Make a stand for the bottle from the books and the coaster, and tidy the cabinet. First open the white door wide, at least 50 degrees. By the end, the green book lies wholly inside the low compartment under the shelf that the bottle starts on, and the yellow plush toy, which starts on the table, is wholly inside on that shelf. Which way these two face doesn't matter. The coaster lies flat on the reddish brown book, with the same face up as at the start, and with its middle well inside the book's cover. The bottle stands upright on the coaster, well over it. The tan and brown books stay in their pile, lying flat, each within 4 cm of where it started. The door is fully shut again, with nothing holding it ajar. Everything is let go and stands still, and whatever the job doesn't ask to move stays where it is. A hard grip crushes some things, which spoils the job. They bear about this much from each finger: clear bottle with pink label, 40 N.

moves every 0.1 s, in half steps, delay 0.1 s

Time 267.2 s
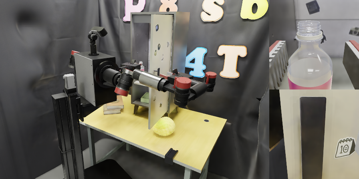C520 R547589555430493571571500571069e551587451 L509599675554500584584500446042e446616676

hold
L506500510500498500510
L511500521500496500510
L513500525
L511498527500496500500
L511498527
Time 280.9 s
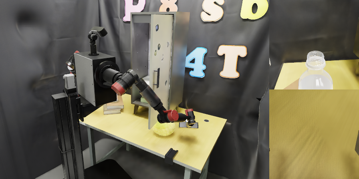C520 R604717604510560579599499488069e543642509 L438648708563500578578500437070e368632714

R496512498e496504504
hold
hold
hold
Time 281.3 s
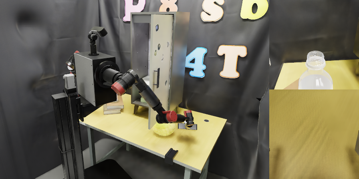C520 R603720604511561578599500487069e541644509 L438648708563500578578500437070e368632714

hold
R488500503502500500500
R478500509504500498500
R474502509506500498500
R472502507506500500500
R472500507506500500500
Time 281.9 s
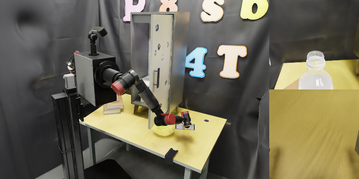C520 R598720606511558580599500487069e538647507 L438648708563500578578500437070e368632714

R474500507506500498500
R474502507506500498500
R484502503
R484502505504498500500
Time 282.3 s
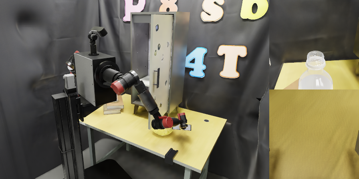C520 R593720607511555583599500487069e534650504 L438648708563500578578500437070e368632714

R478500509508498500500
R473500511508500500500
R471502511508500498500
R471500511510500498500
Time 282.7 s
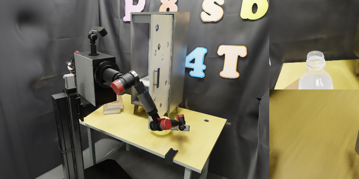C520 R589720609511551585599500487069e531652503 L438648708563500578578500437070e368632714

R471500511510500500500
R478502507506500500500
R480502509508500498500
R477500511512500499500
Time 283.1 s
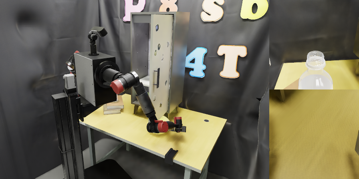C520 R584720611512545589599500487069e527655503 L438648708563500578578500437070e368632714

R473500513512500501500
R473500513512500499500
R473500513512500499500
R477500511510500500500
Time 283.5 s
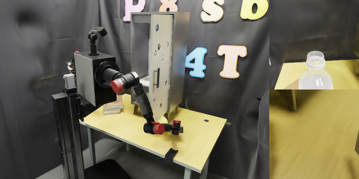C520 R578719614512536593599499487069e522658505 L438648708563500578578500437070e368632714

R477500511510500500500
R475500511514500499500
R473500511514502499500
R473498513514502501500
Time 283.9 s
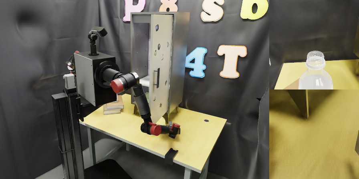C520 R574719616513528595599499487069e518659508 L438648708563500578578500437070e368632714

R477498511512500499500
R478498509512502499500
R474500509510504500500
R472500509510504500500
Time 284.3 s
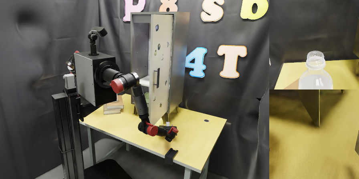C520 R568719618514519597599500485069e514660512 L438648708563500578578500437070e368632714

R474500509510504498500
R473500511510504500500
R476500509508504500500
R476500507504506500500
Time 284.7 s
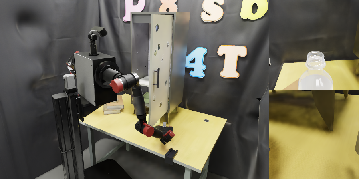C520 R564719620517513598599499483069e509661514 L438648708563500578578500437070e368632714

R474500505502508500500
R472500505502508500500
R472500505502508500500
R472502505502510500500
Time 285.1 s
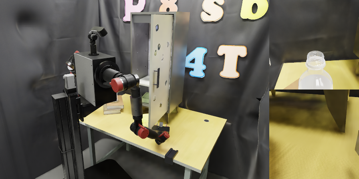C520 R558719621522511597598500478069e502663514 L438648708563500578578500437070e368632714

R472502505502510500500
R474500505500508500500
R474500505500510500500
R472502503500512500500
